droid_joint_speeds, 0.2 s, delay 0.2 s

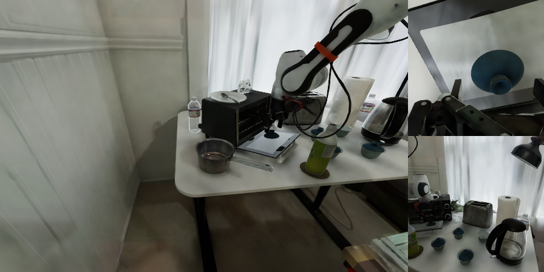R joints 29 30 -7 -115 -2 148 5, 574 234 72, 7 -4 -100, -35 93 -6, 83. Camera -75 690 433, 86 -16 -48, -17 -98 1

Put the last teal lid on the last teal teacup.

[-0.02, 0.00, 0.02, 0.01, -0.02, 0.00, 0.01, 0.00]
